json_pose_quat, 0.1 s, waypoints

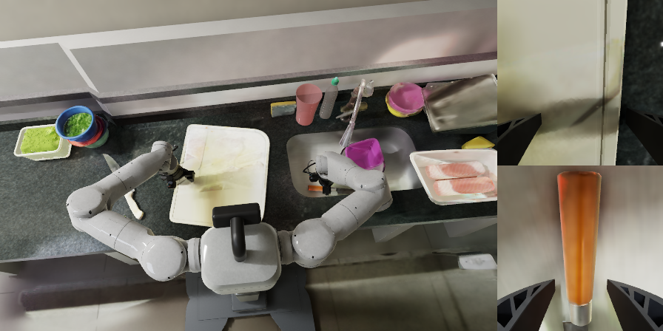R 370 -446 -126, -3 -18 -98, 99 -16 0, 48. L 409 249 18, 6 -9 -99, 15 98 -8, 89. Camera -175 -21 1219, 47 -3 -88, -9 -100 -2
{"right": {"position": [0.370, -0.446, -0.126], "rotation": [0.059, 0.760, 0.644, -0.068], "gripper": 0.048}, "left": {"position": [0.409, 0.249, 0.018], "rotation": [0.034, 0.076, 0.996, -0.045], "gripper": 0.089}}

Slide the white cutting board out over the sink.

{"right": {"position": [0.370, -0.445, -0.118], "rotation": [0.059, 0.760, 0.644, -0.065]}, "left": {"position": [0.408, 0.249, 0.017], "rotation": [0.032, 0.077, 0.996, -0.045], "gripper": 0.090}}
